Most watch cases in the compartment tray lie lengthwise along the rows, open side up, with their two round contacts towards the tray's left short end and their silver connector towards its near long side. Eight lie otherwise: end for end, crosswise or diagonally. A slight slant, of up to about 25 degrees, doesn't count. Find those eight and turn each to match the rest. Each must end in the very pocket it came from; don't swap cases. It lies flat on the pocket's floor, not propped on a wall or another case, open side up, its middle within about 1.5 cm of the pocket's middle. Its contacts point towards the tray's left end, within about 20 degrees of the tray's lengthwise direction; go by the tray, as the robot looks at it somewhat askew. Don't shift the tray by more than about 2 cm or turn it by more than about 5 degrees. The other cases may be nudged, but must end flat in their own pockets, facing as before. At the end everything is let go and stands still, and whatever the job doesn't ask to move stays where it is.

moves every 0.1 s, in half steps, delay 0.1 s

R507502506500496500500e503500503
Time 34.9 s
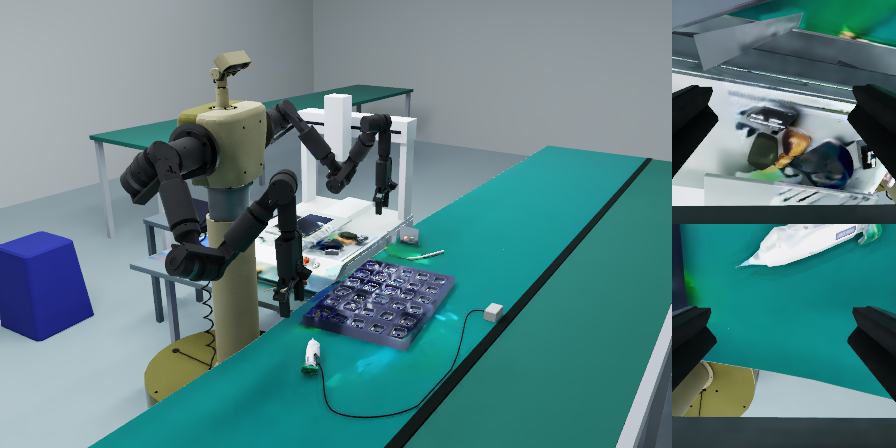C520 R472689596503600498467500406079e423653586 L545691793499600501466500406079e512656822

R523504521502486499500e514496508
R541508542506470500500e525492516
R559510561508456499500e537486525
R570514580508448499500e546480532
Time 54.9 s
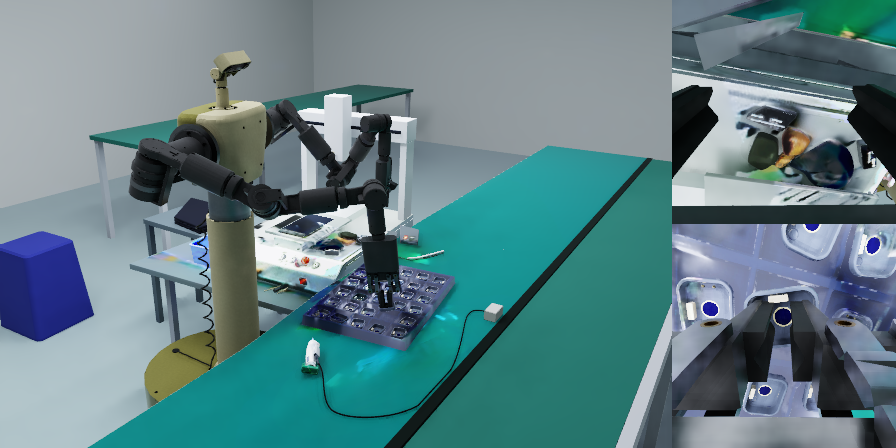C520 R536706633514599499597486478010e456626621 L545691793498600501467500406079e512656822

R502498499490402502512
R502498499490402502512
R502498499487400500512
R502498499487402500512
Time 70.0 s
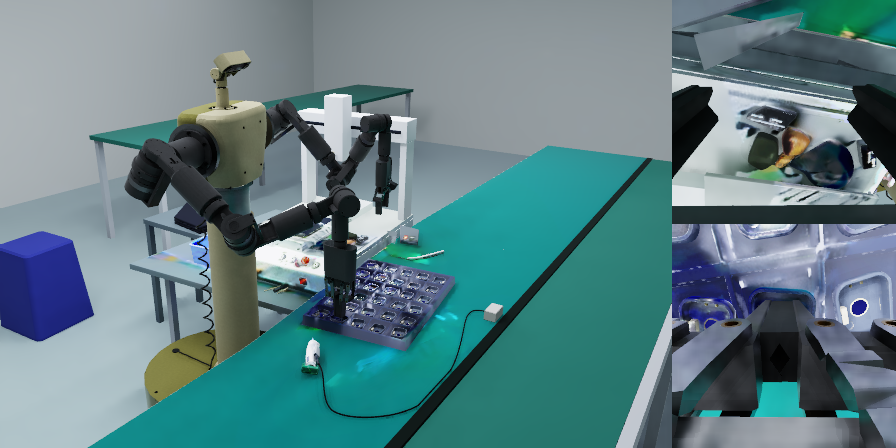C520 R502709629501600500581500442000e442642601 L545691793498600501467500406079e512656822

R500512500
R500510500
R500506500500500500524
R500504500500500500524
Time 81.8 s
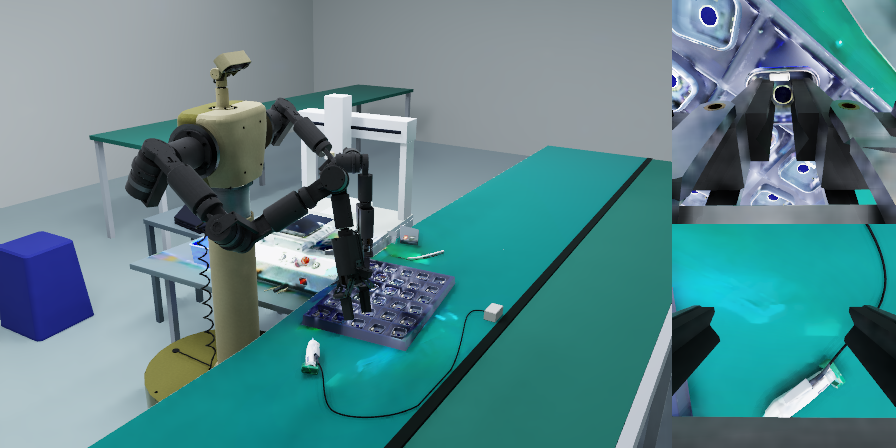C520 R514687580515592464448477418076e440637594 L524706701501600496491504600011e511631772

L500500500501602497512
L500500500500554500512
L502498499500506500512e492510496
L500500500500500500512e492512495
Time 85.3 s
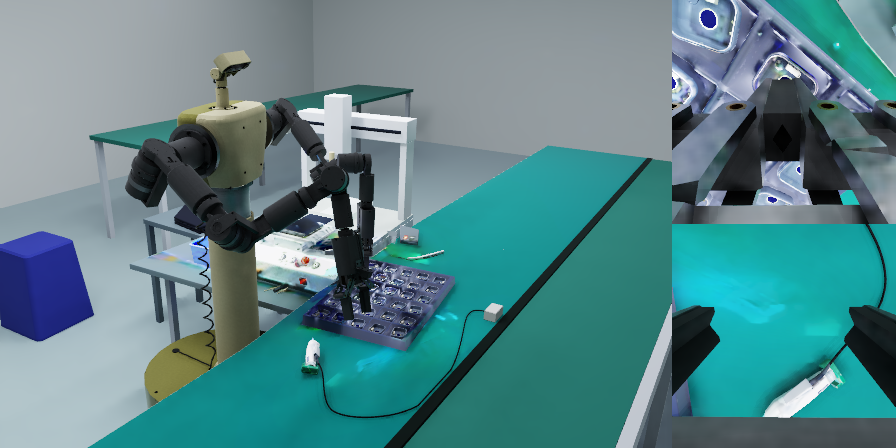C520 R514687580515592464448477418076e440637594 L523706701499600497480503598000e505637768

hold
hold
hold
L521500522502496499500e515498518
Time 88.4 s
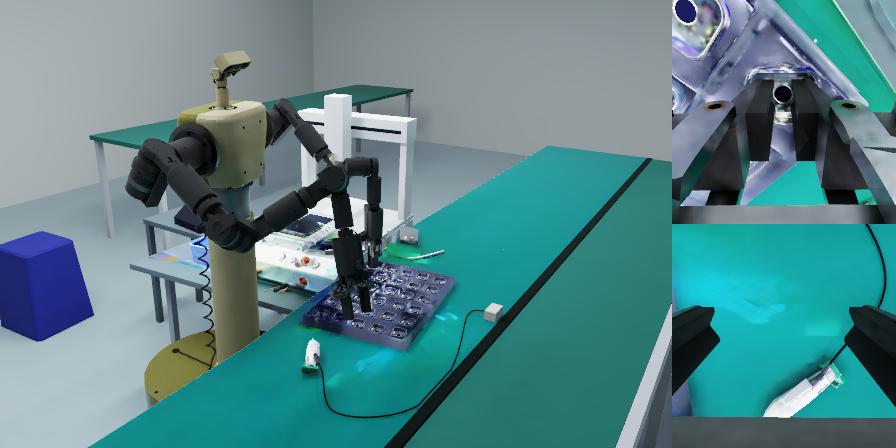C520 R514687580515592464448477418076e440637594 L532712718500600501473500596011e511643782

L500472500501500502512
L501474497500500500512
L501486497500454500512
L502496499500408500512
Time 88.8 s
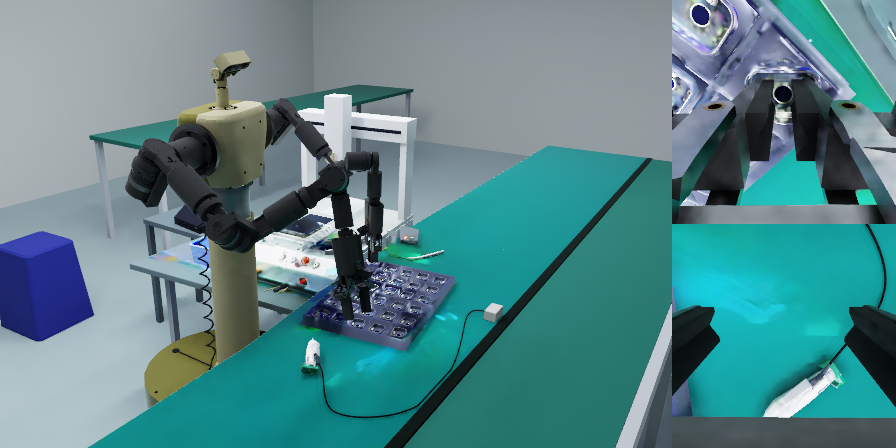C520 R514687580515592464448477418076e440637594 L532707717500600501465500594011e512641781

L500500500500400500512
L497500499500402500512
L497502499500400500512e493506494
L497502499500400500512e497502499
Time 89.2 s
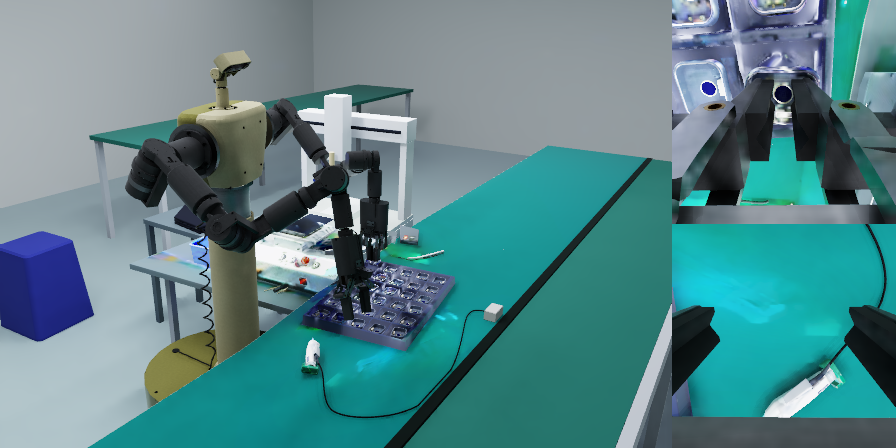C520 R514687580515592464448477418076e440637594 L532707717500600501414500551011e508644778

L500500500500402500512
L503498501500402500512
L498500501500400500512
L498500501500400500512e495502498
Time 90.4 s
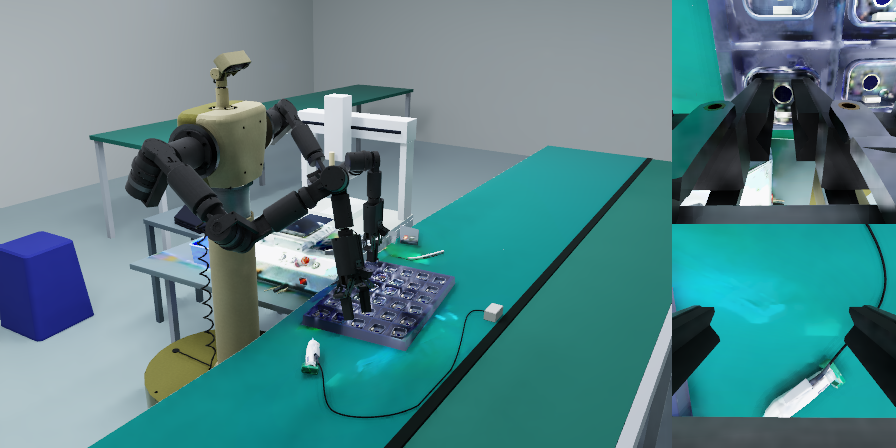C520 R514687580515592464448477418076e440637594 L531707717499600500454500411011e503647774

L500498500500500500512
L503508501500494500512
L505518502500486500512
L503522503500490500516
L501522502500498500516e522496524
L500516500500500500516e529488526
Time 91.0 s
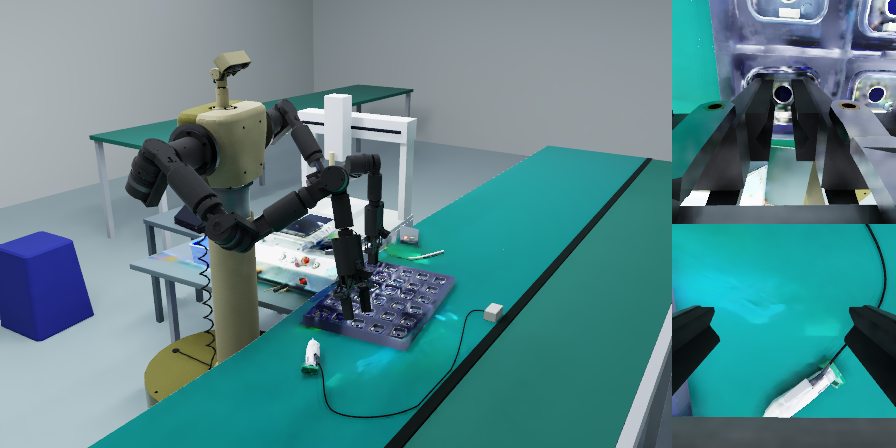C520 R514687580515592464448477418076e440637594 L532710717499600500460500408011e503648775

L503510501500502500516
L502504499500500500496
hold
hold
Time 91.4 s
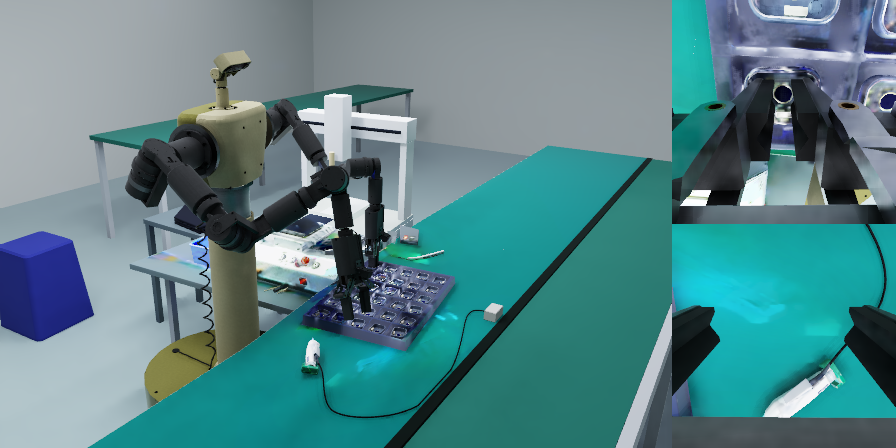C520 R514687580515592464448477418076e440637594 L532712718499600500460500408010e506648778

hold
hold
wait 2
L500490500500500500494
L500478500500500500494
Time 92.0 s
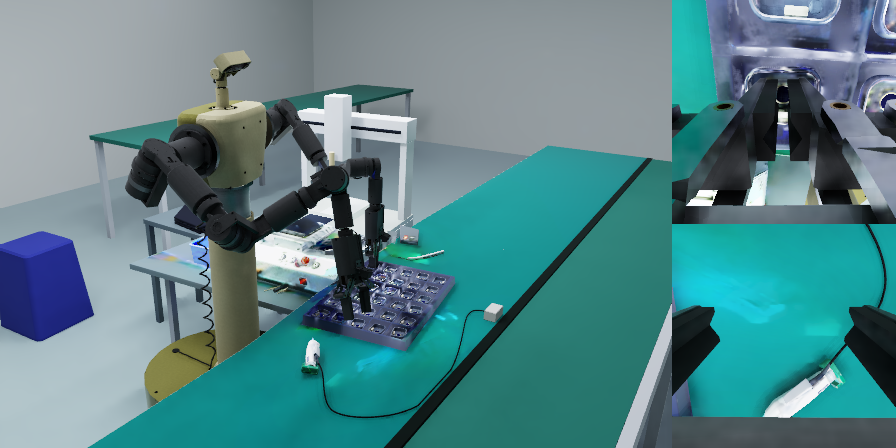C520 R514687580515592464448477418076e440637594 L532712718499600500460500408004e506647778

L500476500e523476511
L500476500e526474514
L501476502
L500476500
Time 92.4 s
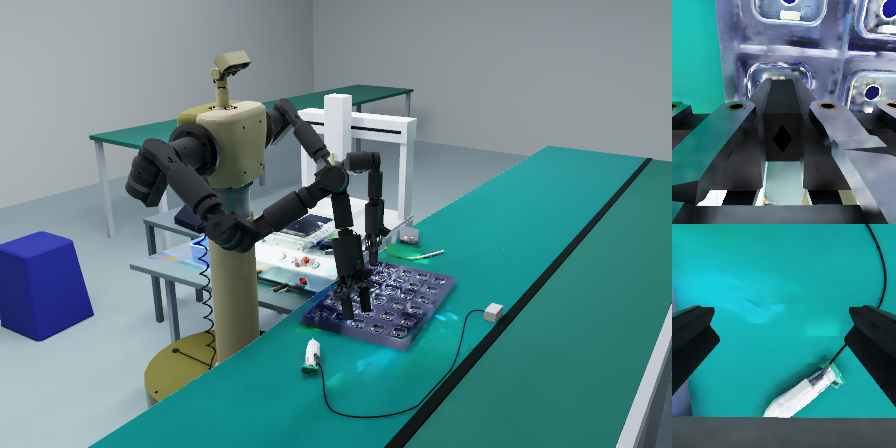C520 R514687580515592464448477418076e440637594 L532707717499600500460500408000e509643779

L500476500
L500476500e517478504
L500486500e515482507
L500496500
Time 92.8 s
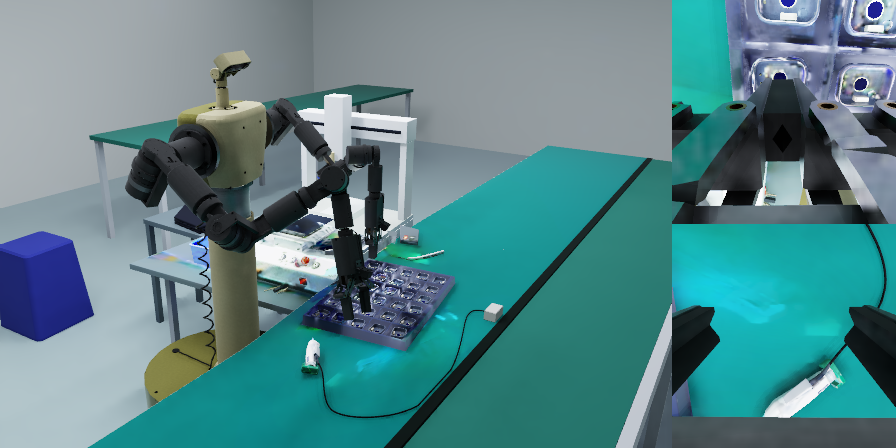C520 R514687580515592464448477418076e440637594 L532703718499600500460499408000e511640779

hold
hold
L509504495497502499500e501502504
L533512479489506493500e504508516
L564520461479512484500e506516528
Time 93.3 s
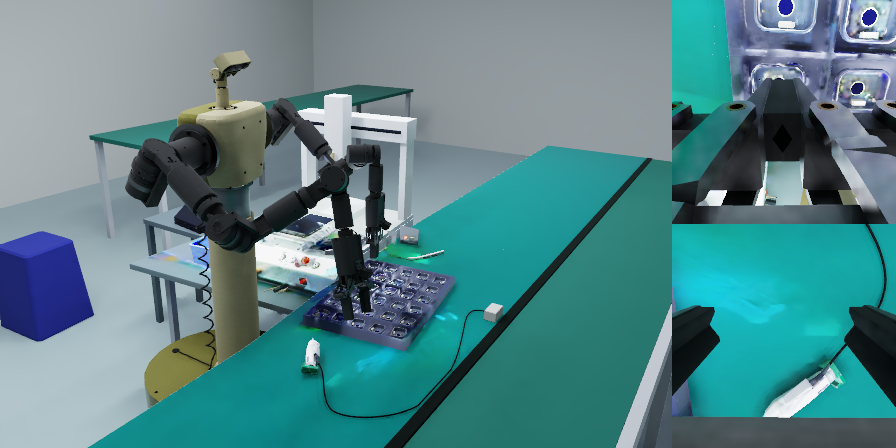C520 R514687580515592464448477418076e440637594 L534702716501600497459498409000e512640780

L591524451472518476500e508522538
L609518449470522471500e509524546
L617508452472524466500e509524546
L615498459473524463500e507522547
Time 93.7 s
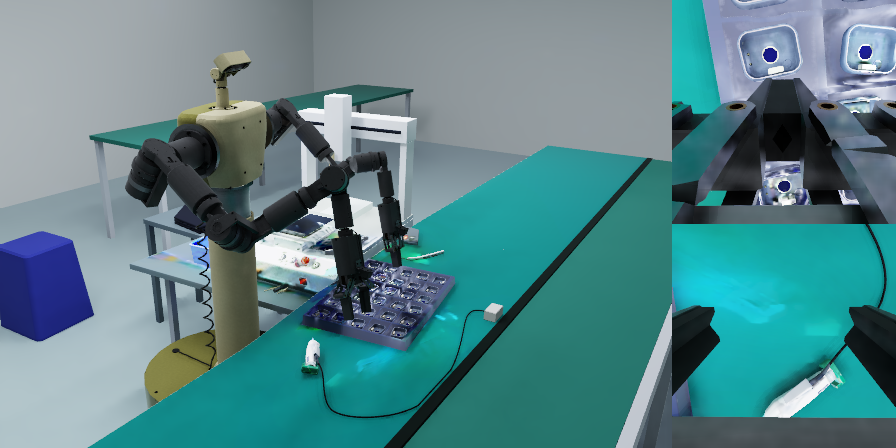C520 R514687580515592464448477418076e440637594 L551706707515597479446490416000e514643787

L600490469479522465500e503520544
L576488480487518471500e503514531
L545490490493510481500e501508519
L516496496495502493500e501504508
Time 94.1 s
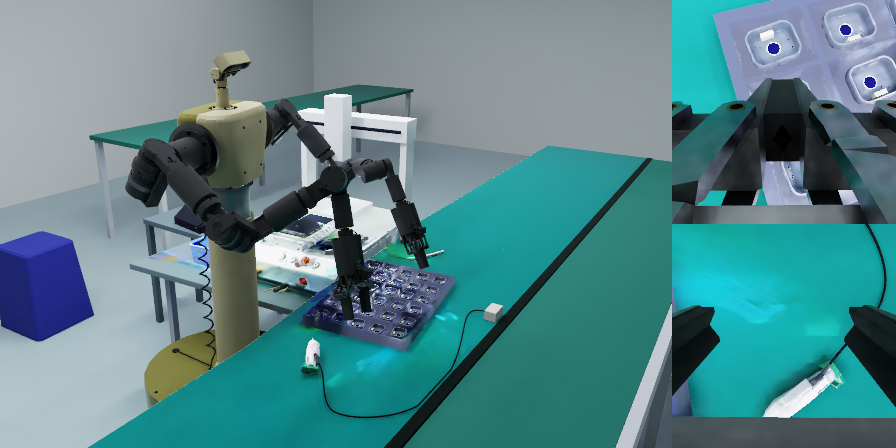C520 R514687580515592464448477418076e440637594 L574704699534585460430494429000e515647796

hold
hold
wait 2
L508502493503496501500
L515506484503494503500
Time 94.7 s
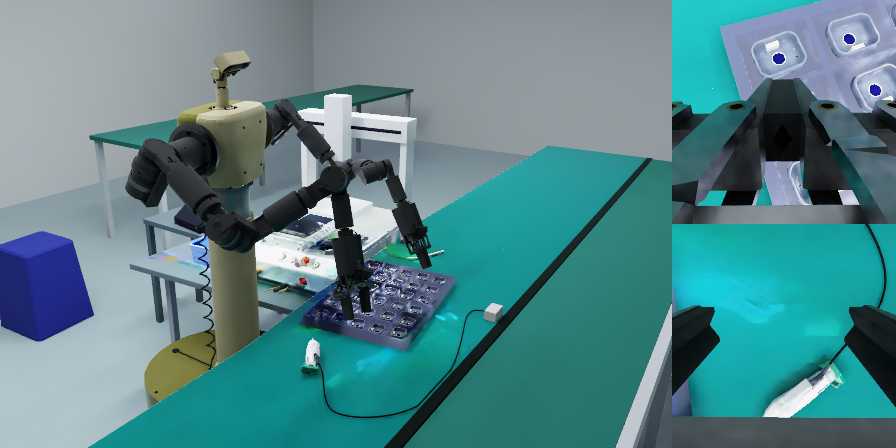C520 R514687580515592464448477418076e440637594 L575705699535584459430495429000e515647796

L518506480503492503500
L514502486503494501500
L512502487503494501500
L517504483503492501500
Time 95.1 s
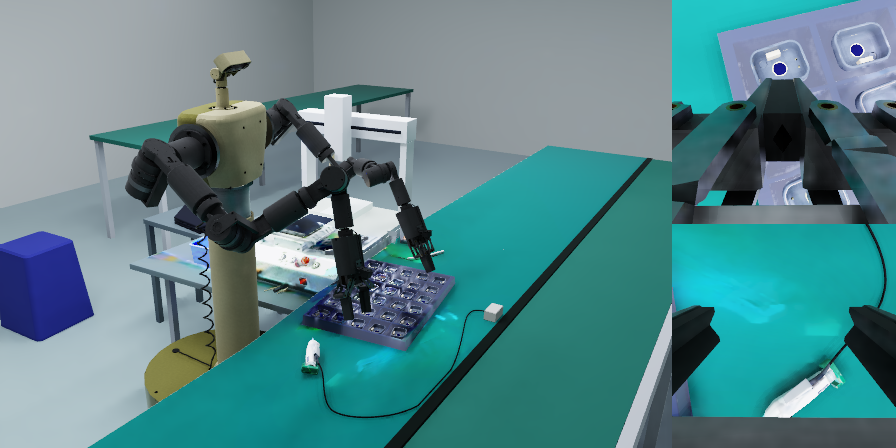C520 R514687580515592464448477418076e440637594 L578706696536586463434495425000e515643789

L518504480503492501500
L512500485
L512504487
L516510486
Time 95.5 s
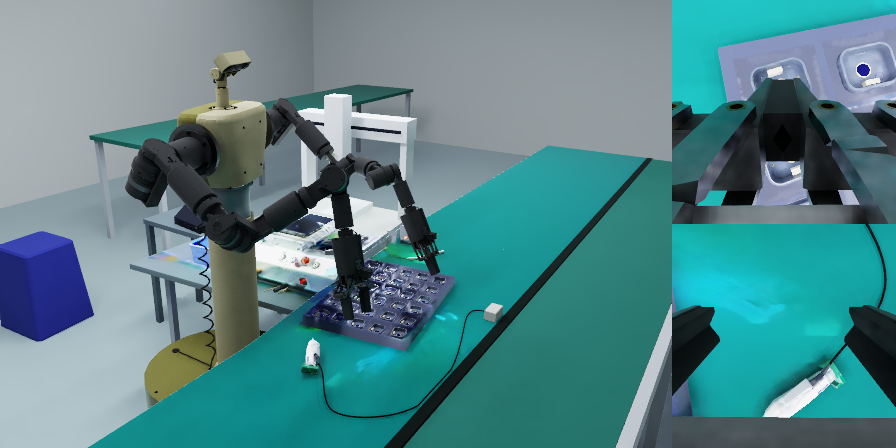C520 R514687580515592464448477418076e440637594 L582707693537587466437496422000e514639783

L516510486
L510506488
L505512496
L501516497
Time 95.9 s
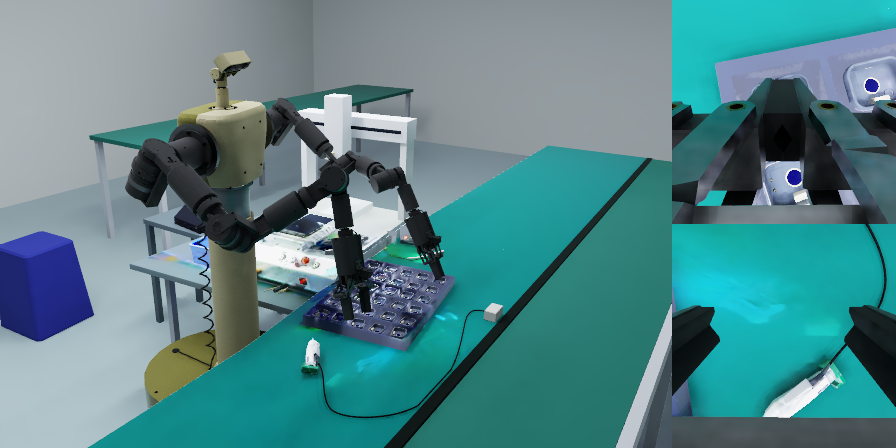C520 R514687580515592464448477418076e440637594 L584709691537587466437496422000e513636779

L500512500
L500508500
L500510500
L500508500500500500528
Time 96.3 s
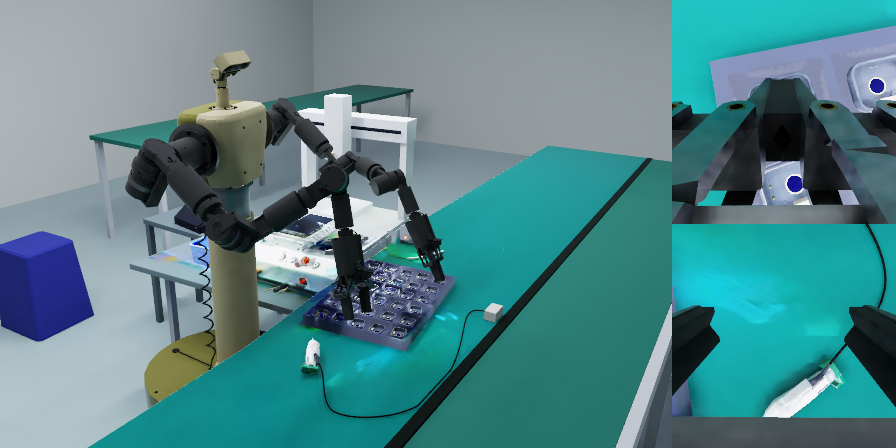C520 R514687580515592464448477418076e440637594 L585711690537586466437496422000e513636778

L500504500500500500528e505492502
L500500500500500500524e506492504
L499498498500500500515
L500486500500500500515
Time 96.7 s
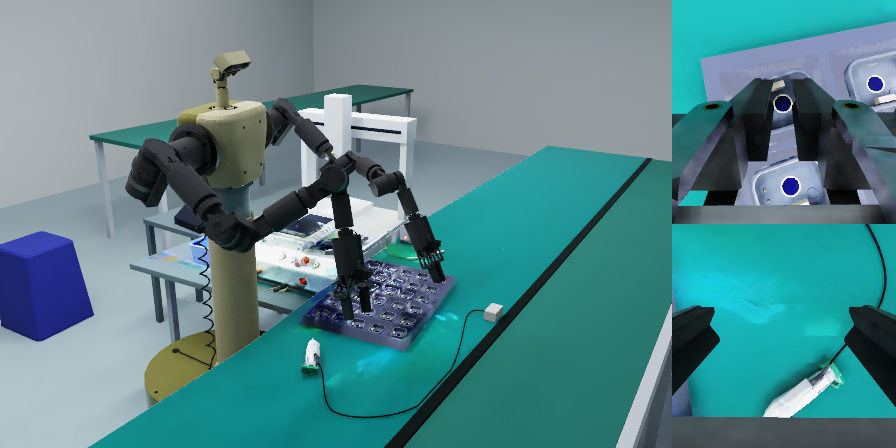C520 R514687580515592464448477418076e440637594 L584712690537586465437496422013e513635779

L500474500500500500515
L500472500500500500515
L500472500500500500515
L500482500500500500515
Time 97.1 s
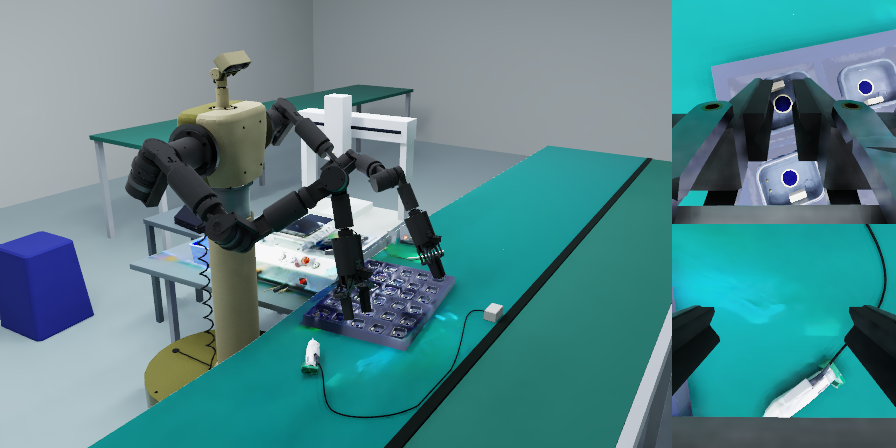C520 R514687580515592464448477418076e440637594 L584707690537587466437496423013e514634779

L500494500500500500515
L501500502500500500515
L500500500498500501515
L500502500501500502515
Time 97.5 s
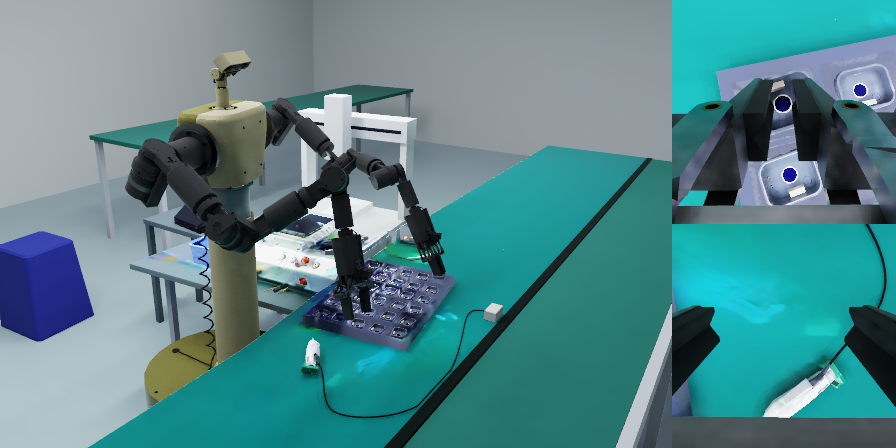C520 R514687580515592464448477418076e440637594 L584706690537586466437496423013e514634779

L500500500500500500515
L500498500500500500515
L501500502500500500515
L497496510498484501515
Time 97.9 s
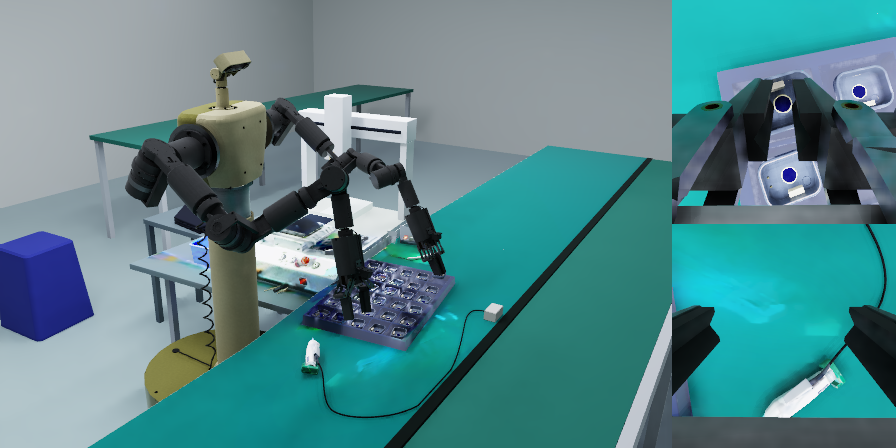C520 R514687580515592464448477418076e440637594 L584705690536586465437495422013e515633779

L494494519498468501515
L492498524500466500515
L490500525501468502515
L493502515501482502515
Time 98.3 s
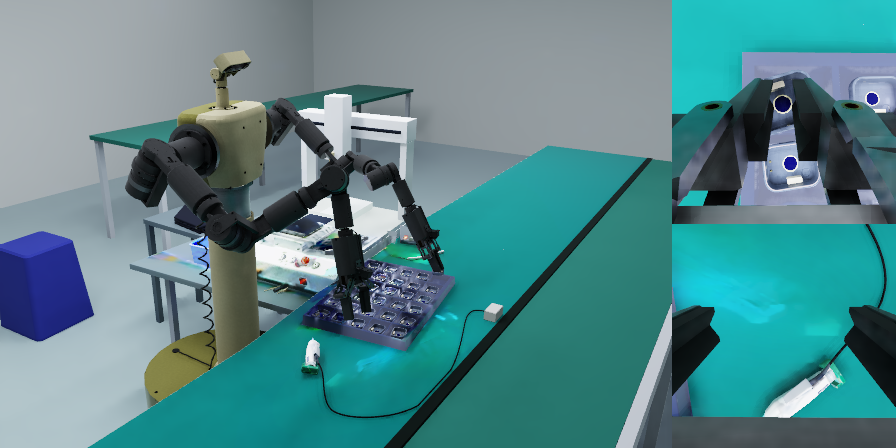C520 R514687580515592464448477418076e440637594 L584705695543587473457494410013e513636780

L494502517500484500514
L492500524498476501514
L492500524500478500514
L492500524500478500514
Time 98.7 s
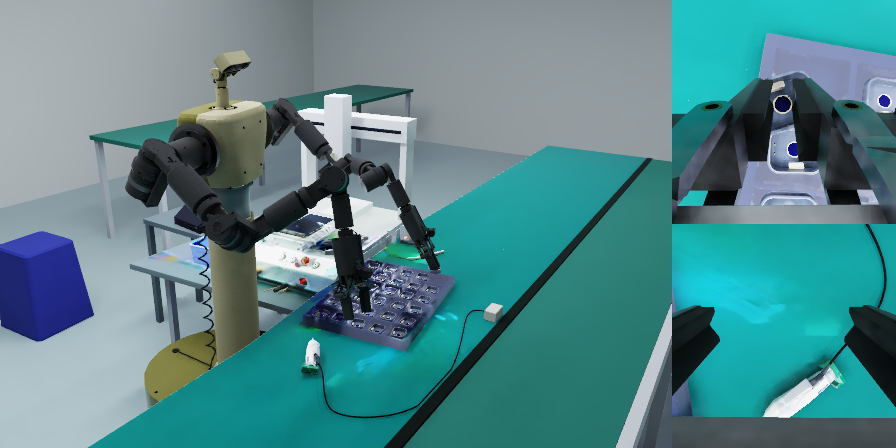C520 R514687580515592464448477418076e440637594 L582705699546587480472493404013e512639779

L490502525498478501514
L488500526500478500514
L494500517500488500515
L493502515500488500514
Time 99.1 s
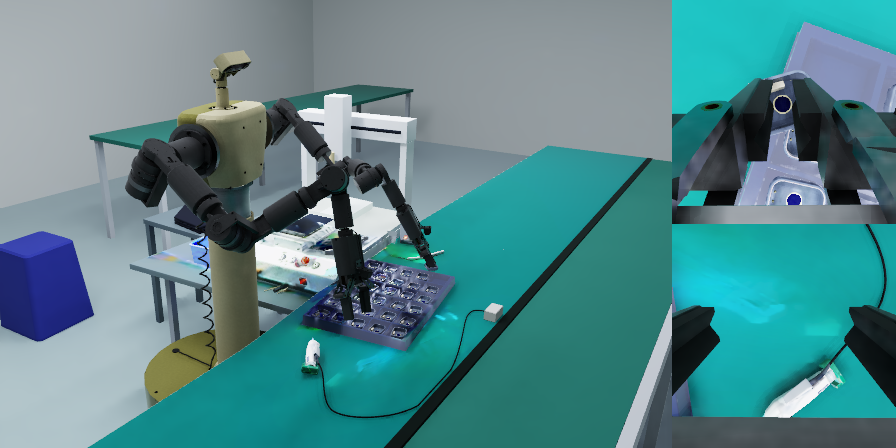C520 R514687580515592464448477418076e440637594 L580705704548587487487492401013e511641779

L491502522499480503514
L491500527501478502514
L492500518500486500514
L492500518500486500514
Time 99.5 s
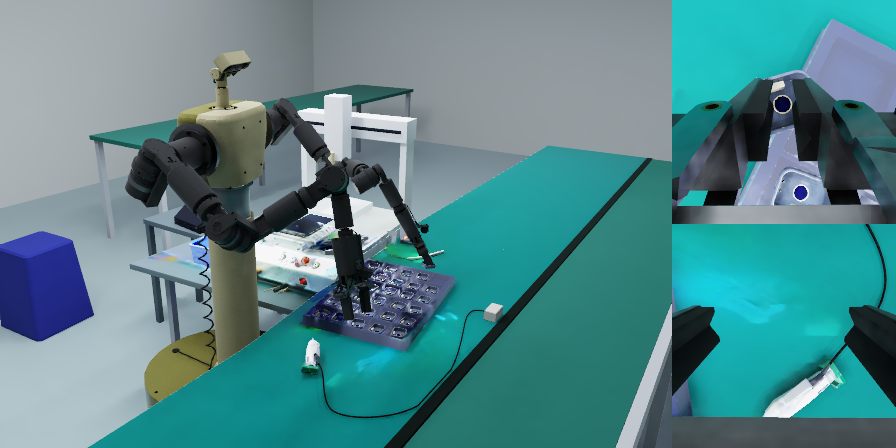C520 R514687580515592464448477418076e440637594 L578705708549587493500492400013e510642778

L490500525498480501514
L489500528498480501514
L492502520500486500514
L494500519500484500514
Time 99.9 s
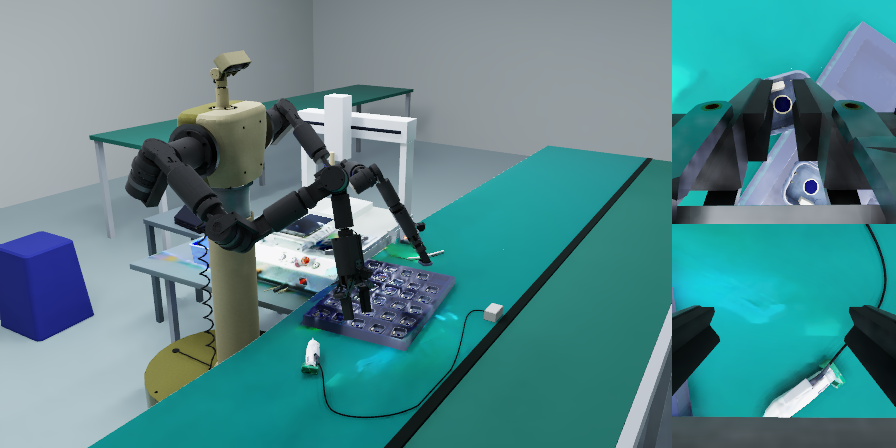C520 R514687580515592464448477418076e440637594 L576705713549587499513491401013e508644778

L490500525501480502514
L489500528501480502514
L492500518498484501514
L492502520498484501514
